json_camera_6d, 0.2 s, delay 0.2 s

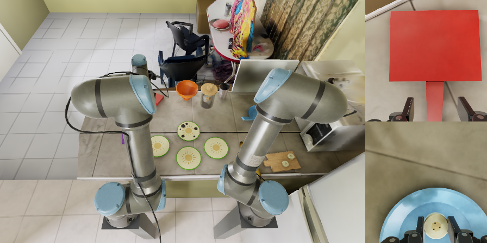R 508 -60 1221, 16 52 84, 27 79 -55, 32. L -222 -123 1222, -1 56 83, 92 33 -21, 56. Camera 997, 1 -57 -82
{"right": {"position": [0.508, -0.060, 1.221], "rotation": [0.950, -0.313, 0.018, 0.272, 0.793, -0.546], "gripper": 0.032}, "left": {"position": [-0.222, -0.123, 1.222], "rotation": [0.388, -0.758, 0.524, 0.922, 0.326, -0.210], "gripper": 0.056}}

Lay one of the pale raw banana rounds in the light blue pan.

{"right": {"position": [0.507, -0.056, 1.225], "rotation": [0.950, -0.313, 0.020, 0.273, 0.792, -0.547], "gripper": 0.032}, "left": {"position": [-0.222, -0.123, 1.222], "rotation": [0.388, -0.758, 0.524, 0.922, 0.326, -0.210], "gripper": 0.056}}
